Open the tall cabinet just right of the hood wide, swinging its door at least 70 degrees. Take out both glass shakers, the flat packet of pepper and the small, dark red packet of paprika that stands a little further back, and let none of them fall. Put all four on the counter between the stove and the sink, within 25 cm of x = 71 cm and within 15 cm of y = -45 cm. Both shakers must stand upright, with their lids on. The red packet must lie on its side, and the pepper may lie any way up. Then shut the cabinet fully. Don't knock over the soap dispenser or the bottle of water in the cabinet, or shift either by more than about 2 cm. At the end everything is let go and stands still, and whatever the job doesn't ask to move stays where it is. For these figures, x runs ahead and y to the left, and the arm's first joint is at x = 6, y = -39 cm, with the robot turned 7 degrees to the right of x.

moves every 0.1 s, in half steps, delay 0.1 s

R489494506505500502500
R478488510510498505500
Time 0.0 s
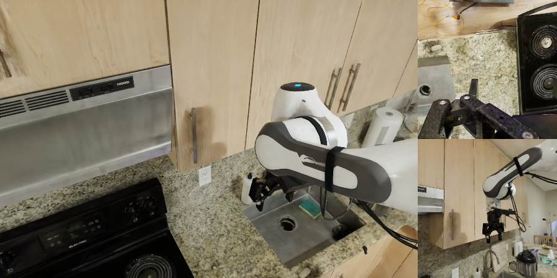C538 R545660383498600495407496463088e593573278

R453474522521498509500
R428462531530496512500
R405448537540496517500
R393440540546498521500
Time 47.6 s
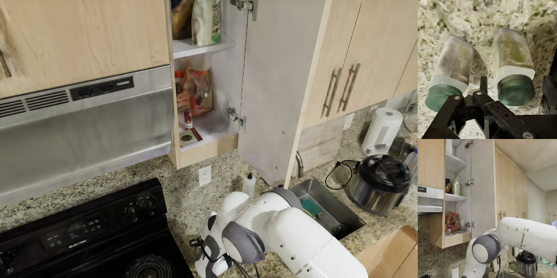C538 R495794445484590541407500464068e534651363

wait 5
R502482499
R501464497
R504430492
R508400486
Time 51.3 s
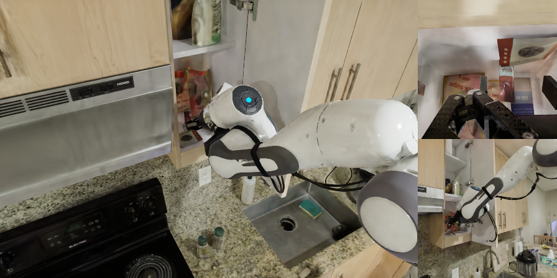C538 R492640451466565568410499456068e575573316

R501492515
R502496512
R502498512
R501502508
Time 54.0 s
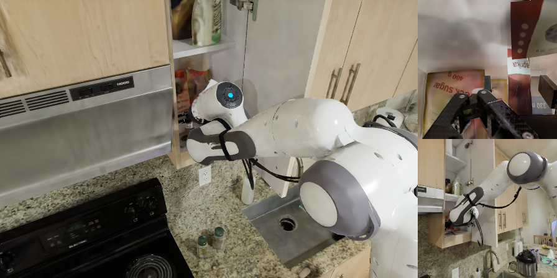C538 R483646471465564568411500454059e561581332

R498502501499498498460
R499504498499498498460
R497504499497498499463
R497502497497500499472
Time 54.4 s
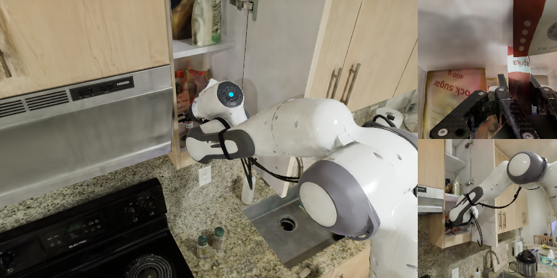C538 R483646471464564568411500454023e561581332

R499500498497500499481
R501500497497500499484
R502500499499500498484
R502500499500500500484
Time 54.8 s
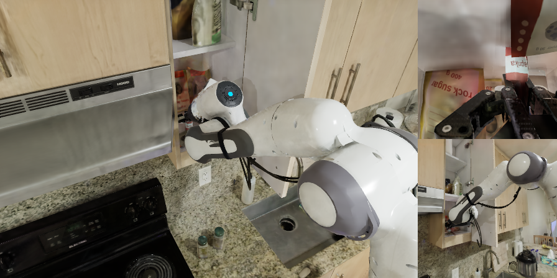C538 R482646471464564568412500453016e561581332

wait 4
R503492497
R505482496
R506468493
R507454489
R508452488
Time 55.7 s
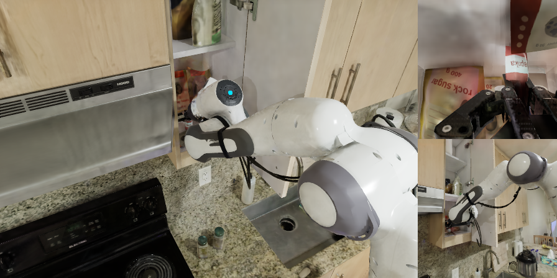C538 R482644471464564568412500453016e561581332

R510454486
R508468486
R507482489
R505492490
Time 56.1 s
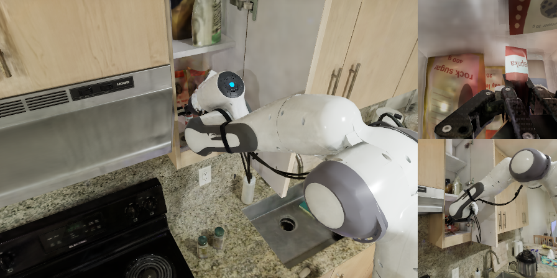C538 R483639470464564568412500453016e562580330

R505496492
R505496492
R505496492
R505496492
R504496492
R504498492
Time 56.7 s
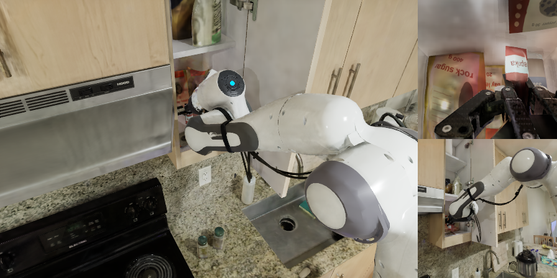C538 R483638470464564568412500453016e563580330

R504500494
R504504494
R503504497
hold
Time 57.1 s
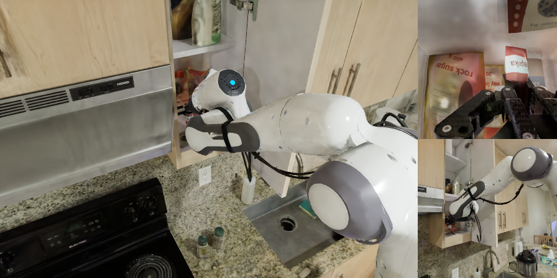C538 R483638469464564568412500453016e563579329

hold
hold
hold
R508496488498502501490
R516492475496502500490
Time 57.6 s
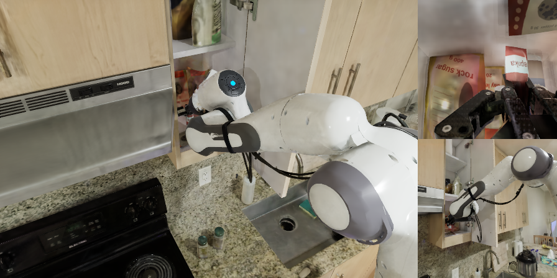C538 R483638469464565568412501453016e564579329

R533486445492504496490
R549482420488504496490
R562478396485504495490
R569476383483504495490
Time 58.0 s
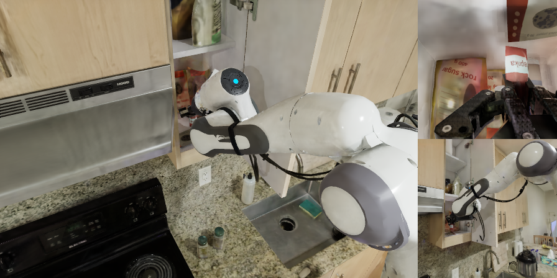C538 R487637463466567566411501454016e568576324

R572490373483502494490
R570504367480502492490
R563536366477500489490
R556562364474498488490
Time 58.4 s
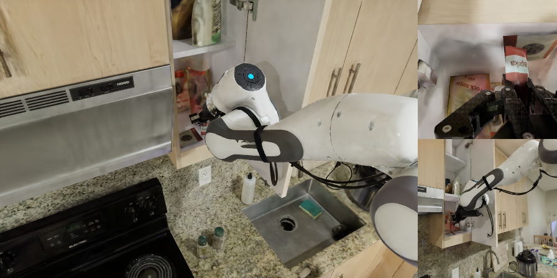C538 R499636444471575559411501455016e579571311

R546588372472496487490
R539604381469494486490
R533622398467496485490
R527636413464496483490
